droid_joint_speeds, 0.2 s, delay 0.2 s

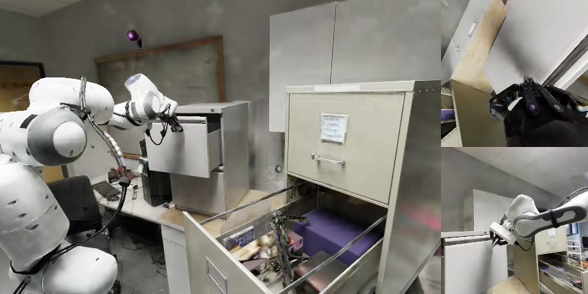R joints 21 -15 -2 -114 -15 146 76, 620 189 594, 74 12 -66, 46 63 63, 10. Camera -150 -576 768, 80 55 -25, 56 -83 -4

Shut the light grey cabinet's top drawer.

[-0.01, 0.46, -0.03, 0.54, 0.19, -0.07, -0.18, 0.89]
